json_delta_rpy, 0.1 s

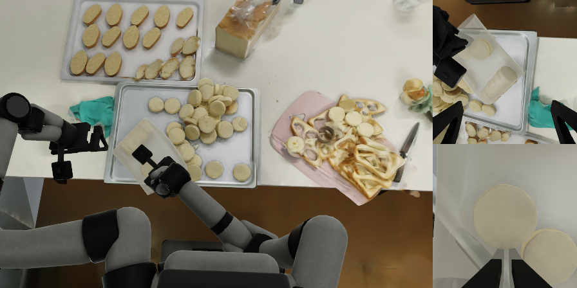R 321 183 16, 26 31 -92, 76 -64 0, 5. L 342 342 202, -1 -32 -95, 2 95 -32, 89. Camera -2 17 1204, 34 -1 -94, 1 -100 1

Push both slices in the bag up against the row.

{"right": {"position": {"x": 0.0, "y": 0.6, "z": -0.3}, "grip": 0.06}}
